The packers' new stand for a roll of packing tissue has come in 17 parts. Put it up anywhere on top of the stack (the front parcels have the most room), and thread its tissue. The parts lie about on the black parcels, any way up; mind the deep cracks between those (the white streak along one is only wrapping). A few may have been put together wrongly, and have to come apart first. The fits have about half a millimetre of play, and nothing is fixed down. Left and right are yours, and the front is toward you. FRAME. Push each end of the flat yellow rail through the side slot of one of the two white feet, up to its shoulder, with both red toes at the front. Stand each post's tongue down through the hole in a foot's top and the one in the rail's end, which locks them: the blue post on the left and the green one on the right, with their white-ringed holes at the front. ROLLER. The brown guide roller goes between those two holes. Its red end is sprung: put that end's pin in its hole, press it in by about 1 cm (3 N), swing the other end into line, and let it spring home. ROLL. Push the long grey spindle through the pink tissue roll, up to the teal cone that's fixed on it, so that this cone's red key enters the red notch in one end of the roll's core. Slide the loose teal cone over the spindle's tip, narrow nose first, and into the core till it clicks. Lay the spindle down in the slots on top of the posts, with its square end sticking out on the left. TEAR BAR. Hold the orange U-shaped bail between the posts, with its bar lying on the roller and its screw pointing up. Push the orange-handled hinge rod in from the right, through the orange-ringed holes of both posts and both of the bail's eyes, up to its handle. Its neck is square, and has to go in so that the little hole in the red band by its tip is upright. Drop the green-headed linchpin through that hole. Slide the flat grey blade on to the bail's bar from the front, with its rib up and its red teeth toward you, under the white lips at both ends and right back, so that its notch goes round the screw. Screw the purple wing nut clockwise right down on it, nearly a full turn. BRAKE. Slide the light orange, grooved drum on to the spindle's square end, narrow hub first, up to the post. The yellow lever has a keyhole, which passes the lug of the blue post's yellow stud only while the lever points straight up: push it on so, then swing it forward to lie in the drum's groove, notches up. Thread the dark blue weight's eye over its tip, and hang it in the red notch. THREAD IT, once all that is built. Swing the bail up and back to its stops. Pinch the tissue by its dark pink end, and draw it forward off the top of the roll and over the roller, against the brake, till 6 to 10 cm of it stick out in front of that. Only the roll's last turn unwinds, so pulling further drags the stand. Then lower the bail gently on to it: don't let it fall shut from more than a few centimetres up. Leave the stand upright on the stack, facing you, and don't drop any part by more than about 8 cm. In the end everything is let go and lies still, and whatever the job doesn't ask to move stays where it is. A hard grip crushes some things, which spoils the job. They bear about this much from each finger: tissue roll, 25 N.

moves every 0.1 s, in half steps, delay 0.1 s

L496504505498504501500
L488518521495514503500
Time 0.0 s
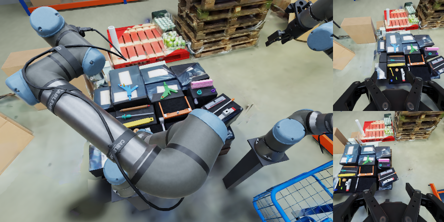C553 R632616444487586549597502522088 L410616397489586549598501521088

L477538545488528507500
L468562570483544510500
L465588594477558514500
L471614615475570516500
L485642631472578517500
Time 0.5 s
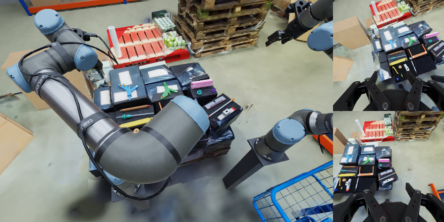C553 R632616444487586549597502522088 L404629411496591541599509490088

L505668637470584516500
L526690636470588516500
L546704630470588516500
L565710614473586515500
L577706595475582514500
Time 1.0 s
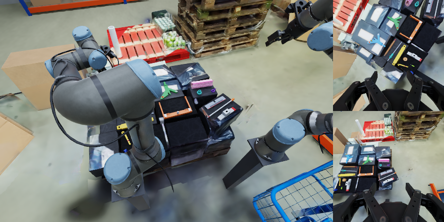C553 R632616444487586549597502522088 L408670441503598518569510428088

L581692573478574510500
L574664552481562509500
L561626534486546506500
L539578517491530504500
L517534507496512501500
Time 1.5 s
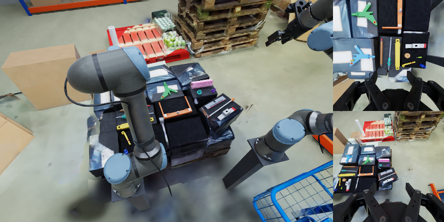C553 R632616444487586549597502522088 L424708455501600501525501403088

L503508503
hold
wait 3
R499502504
R492508512499494496500
R485518525496486491500
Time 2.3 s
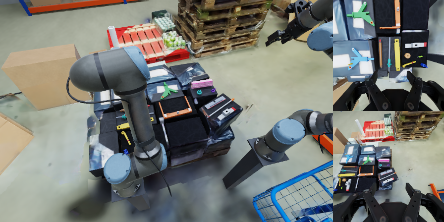C553 R632616444487586549597502523088 L425711455501600500522500402088

R477530537496478486500
R471538550494472484500
R464550560493466479500
R460564568492460477500
R456574573490456476500
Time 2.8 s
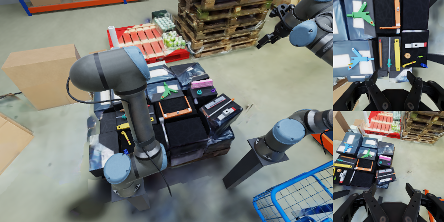C553 R626625454489590542590491542088 L425711455501600500522500402088

R457586577490452476500
R457598579488448476500
R457610579488444476500
R458620575486442477500
R461628572485442479500
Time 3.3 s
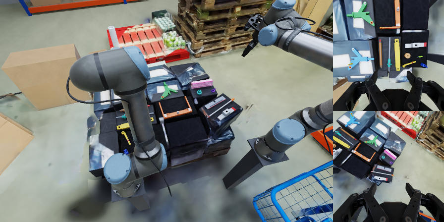C553 R616647472492595530563482575088 L425711455501600500522500402088

R465634565483442480500
R469638558484442483500
R473640551484444485500
R480638542485446487500
R484632535484450489500
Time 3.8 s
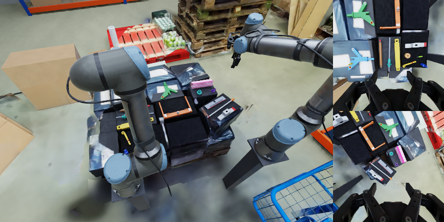C553 R608678485496599514520487597088 L425711455501600500522500402088

R488624526486454492500
R490612520486458492500
R494598515489464495500
R495580511490472497500
R498560508492480498500
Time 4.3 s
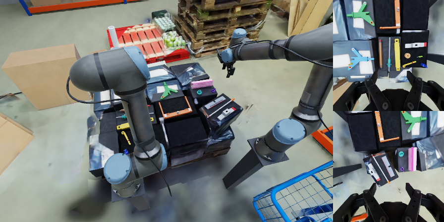C553 R606704490499600503486497599088 L425711455501600500522500402088

R499538502494488498500
R499514502498494499500
hold
hold
hold
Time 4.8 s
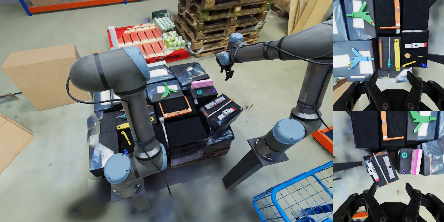C553 R605710490500600500478500598088 L425711455501600500522500402088

hold
R501512498501498498500
R499542489501494496500
R497584474504488493500
R498620456505484489500
R504642437506478485500
R512650422505476483500
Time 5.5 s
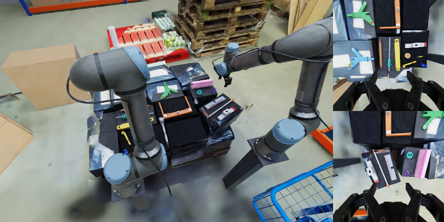C553 R605727485505600502471499596088 L425711455501600500522500402088

R524646409507472483500
R534632402507474483500
R544610398507474483500
R546586405506476485500
R546562420506478487500
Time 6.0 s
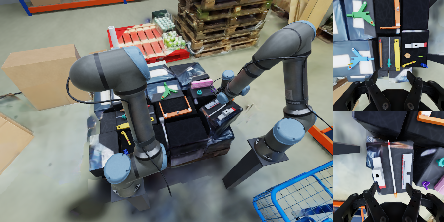C553 R612757463517598510452500588088 L425711455501600500522500402088

R538540438505484489500
R526522462504490493500
R511508484
R503502497
hold
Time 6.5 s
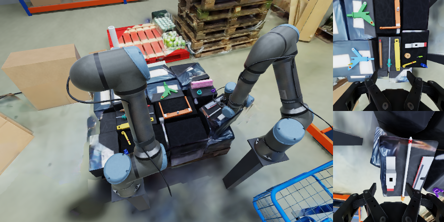C553 R619764453522597515444500583088 L425711455501600500522500402088

hold
hold
R503510505500500500464
R506520508500500500464
R509528511498500499466
R510524509499502502482
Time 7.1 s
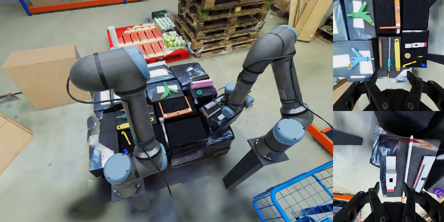C553 R620766453522597514443501582063 L425711455501600500522500402088

R507516506
R505516504
R503516503
R503520505
R501516504
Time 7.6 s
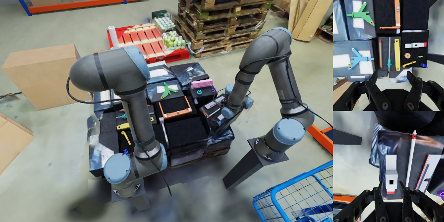C553 R621770454521597514444500583052 L425711455501600500522500402088

R503516505
R503514503
R501512502
R499510502
R501508504
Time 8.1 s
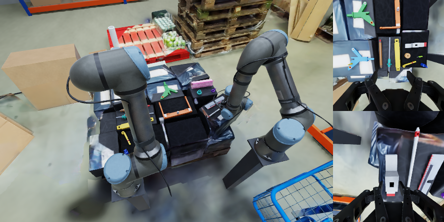C553 R622774455521597514444500583052 L425711455501600500522500402088

R501508504
R501508502
R501508502
R501508502
R501506502
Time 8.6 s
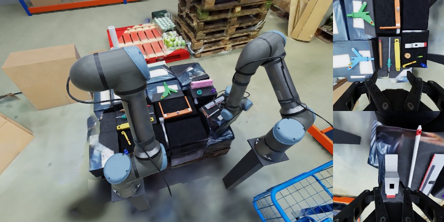C553 R623775455521597514444500583052 L425711455501600500522500402088

R499506502
R499506502
R499506502
R501506502
R501506504
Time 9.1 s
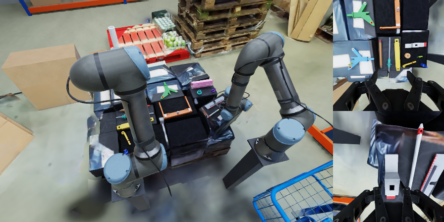C553 R623777455521597514444500583052 L425711455501600500522500402088

R501506504
R499504502
R499504502
R499506502
R501506502
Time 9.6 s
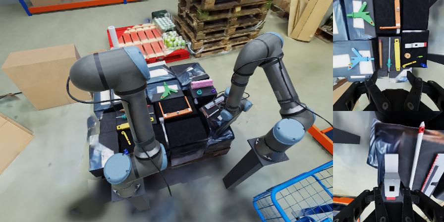C553 R623778455521597514444500583052 L425711455501600500522500402088

hold
hold
hold
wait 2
R500500500500500500460
R500500500500500500460
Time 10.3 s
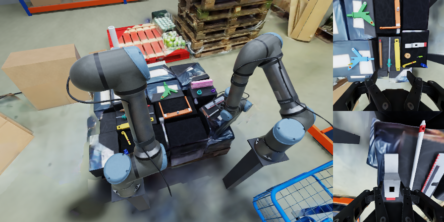C553 R623778456521597514444500583052 L425711455501600500522500402088

R500500500500500500460
R500500500500500500462
R500500500500500500462
R500500500500500500462
hold
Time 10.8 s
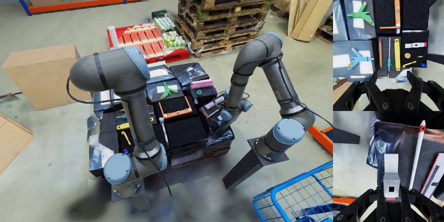C553 R623778456521597514444500583038 L425711455501600500522500402088

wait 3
R500488500
R500476500
R500476500
R500476500
R500474500
R500466500
R500466500
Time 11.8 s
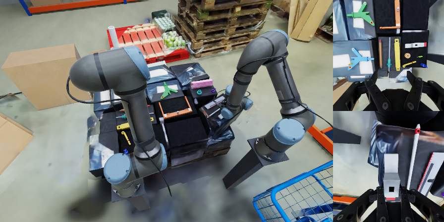C553 R623773456521597514444500583038 L425711455501600500522500402088

R500476500
R498476501
R500474500
R500464500
R500466500
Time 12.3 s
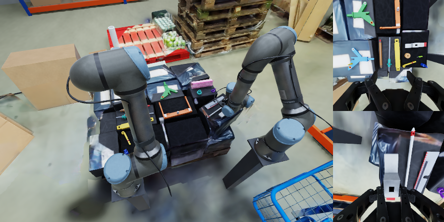C553 R623767456521597514444500583038 L425711455501600500522500402088

R500478500
R500490500
hold
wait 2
L495536496500500494500
L482624484500500477500
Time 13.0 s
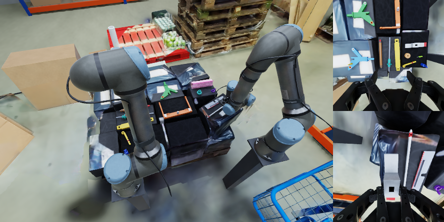C553 R623764456521597514444500583038 L425711455501600500522500402088

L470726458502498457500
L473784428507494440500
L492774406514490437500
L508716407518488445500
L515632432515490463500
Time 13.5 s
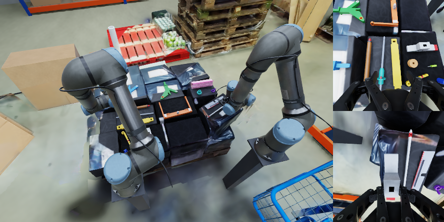C553 R623763456521597514444500583038 L421762442537593506525497403088

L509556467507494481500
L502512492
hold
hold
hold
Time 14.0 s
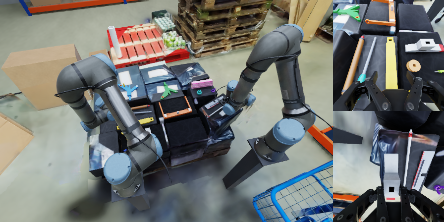C553 R623763456521597514444500583038 L423773436548587512528498404088

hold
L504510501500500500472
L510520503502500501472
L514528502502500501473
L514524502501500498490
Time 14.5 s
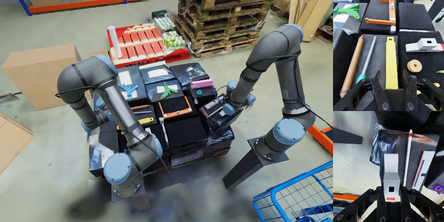C553 R623763456521597514444500583038 L423775436548587513528499404065

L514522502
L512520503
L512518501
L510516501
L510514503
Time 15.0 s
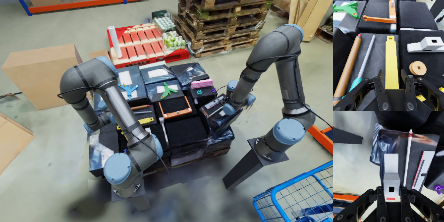C553 R623763456521597514444500583038 L426780437548587512528498404060

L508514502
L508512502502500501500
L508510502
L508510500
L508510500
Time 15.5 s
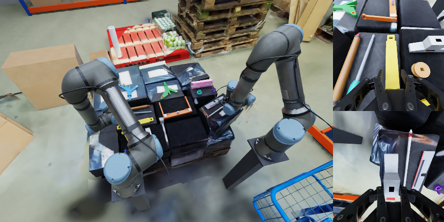C553 R623763456521597514444500583038 L427783437548587513528499404060

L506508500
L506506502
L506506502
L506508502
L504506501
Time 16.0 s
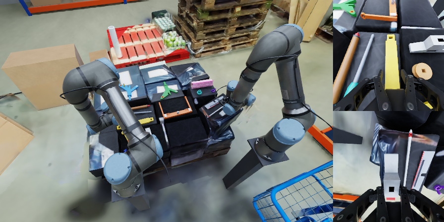C553 R623763456521597514444500583038 L428784437548587513528499404060

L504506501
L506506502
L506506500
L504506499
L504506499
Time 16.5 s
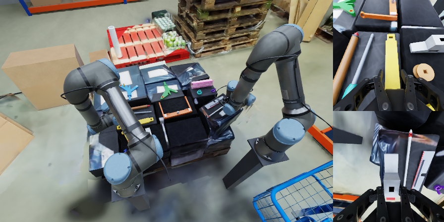C553 R623763456521597514444500583038 L429785438548587513528499404060

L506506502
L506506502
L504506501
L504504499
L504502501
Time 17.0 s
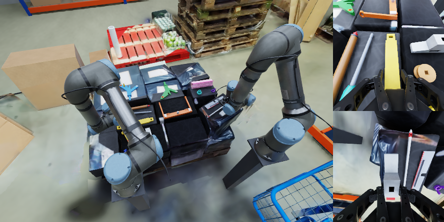C553 R623763456521597514444500583038 L429786438548587513528499404060

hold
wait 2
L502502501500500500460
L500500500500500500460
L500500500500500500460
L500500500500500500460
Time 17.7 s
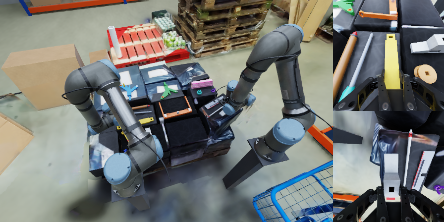C553 R623763456521597514444500583038 L430787438548587513528499404044

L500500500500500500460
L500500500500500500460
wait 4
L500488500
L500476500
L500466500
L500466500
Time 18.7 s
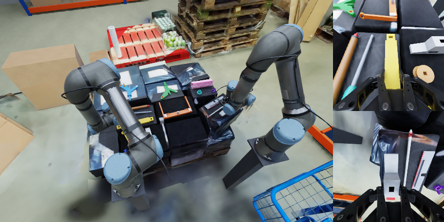C553 R623763456521597514444500583038 L430784438548587513528499404045

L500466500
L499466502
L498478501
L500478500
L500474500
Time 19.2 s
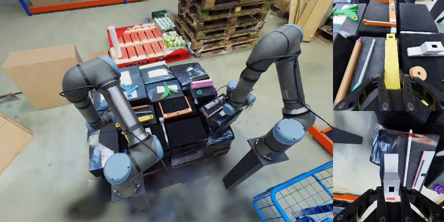C553 R623763456521597514444500583038 L430778438548587513528499404045

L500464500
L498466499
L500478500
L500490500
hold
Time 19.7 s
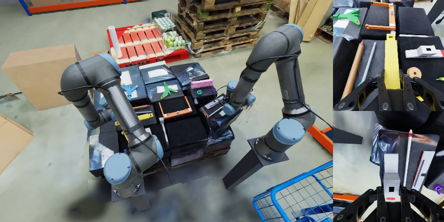C553 R623763456521597514444500583038 L430772438548587513528499404045

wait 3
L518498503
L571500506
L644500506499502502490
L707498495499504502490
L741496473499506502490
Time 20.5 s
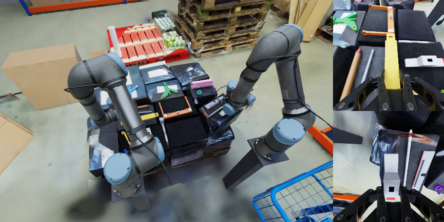C553 R623763456521597514444500583038 L446771439547587513528499404045

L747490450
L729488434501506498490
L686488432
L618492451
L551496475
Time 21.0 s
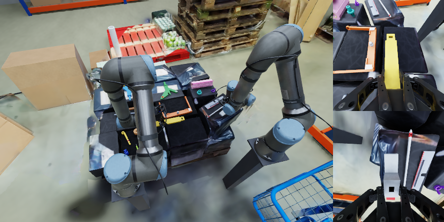C553 R623763456521597514444500583038 L496769427548587512524500403045

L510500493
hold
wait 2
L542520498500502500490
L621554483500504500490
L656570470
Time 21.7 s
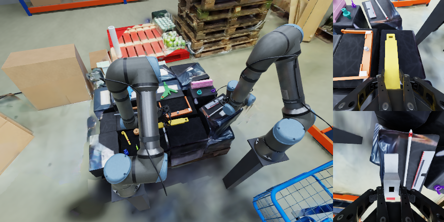C553 R623763456521597514444500583038 L504770425548587511523500403045

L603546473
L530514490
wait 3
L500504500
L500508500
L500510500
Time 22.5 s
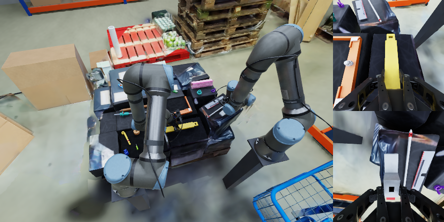C553 R623763456521597514444500583038 L520778421548587510522499402045

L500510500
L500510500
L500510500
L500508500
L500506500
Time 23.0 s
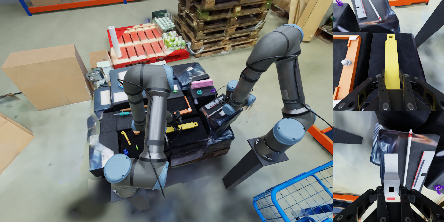C553 R623763456521597514444500583038 L520780421548587510522499402045

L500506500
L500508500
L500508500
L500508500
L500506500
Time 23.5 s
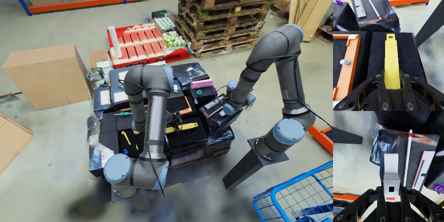C553 R623763456521597514444500583038 L520781422548587510522499402045

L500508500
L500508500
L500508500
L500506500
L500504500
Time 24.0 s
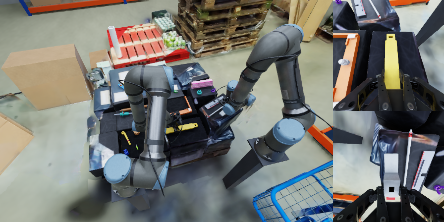C553 R623763456521597514444500583038 L520782422548587510522499402045

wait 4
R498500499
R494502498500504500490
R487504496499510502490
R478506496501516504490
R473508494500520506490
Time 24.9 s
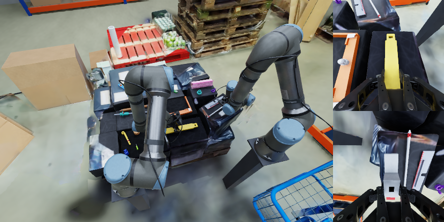C553 R622764455521597513447500585038 L520783422548587510522499402045

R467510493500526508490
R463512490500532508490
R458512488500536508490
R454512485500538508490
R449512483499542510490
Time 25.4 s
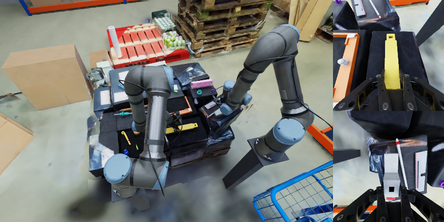C553 R614766453518598509469497595038 L520783422548587510522499402045

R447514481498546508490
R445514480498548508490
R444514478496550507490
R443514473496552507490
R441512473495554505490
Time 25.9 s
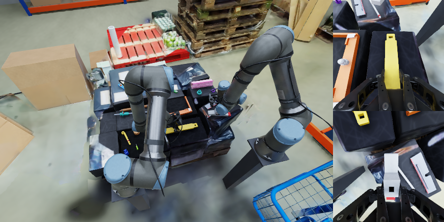C553 R602768449513599502506497600038 L520783422548587510522499402045

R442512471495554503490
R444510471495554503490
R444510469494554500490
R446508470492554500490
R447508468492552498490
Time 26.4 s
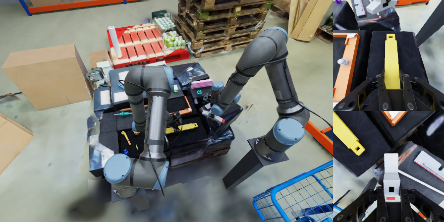C553 R589770443510599493548502588038 L520783422548587510522499402045

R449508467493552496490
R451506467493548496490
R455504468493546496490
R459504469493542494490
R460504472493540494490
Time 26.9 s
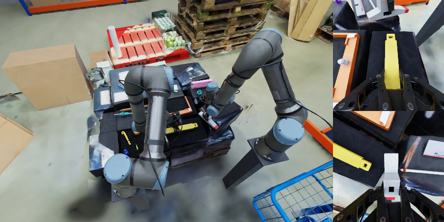C553 R578771436508598484578504563038 L520783422548587510522499402045

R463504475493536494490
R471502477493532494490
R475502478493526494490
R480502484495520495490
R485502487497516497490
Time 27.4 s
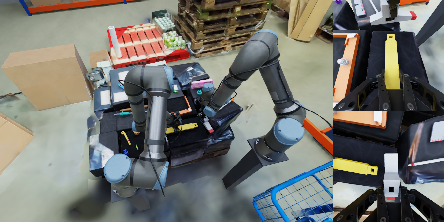C553 R571772430507597477592502540038 L520783422548587510522499402045

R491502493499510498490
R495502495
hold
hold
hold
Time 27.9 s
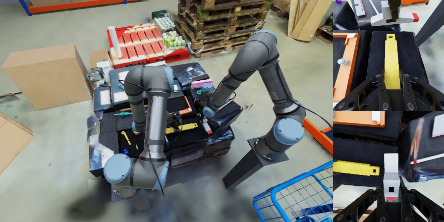C553 R569772429507597476594501535038 L520783422548587510522499402045

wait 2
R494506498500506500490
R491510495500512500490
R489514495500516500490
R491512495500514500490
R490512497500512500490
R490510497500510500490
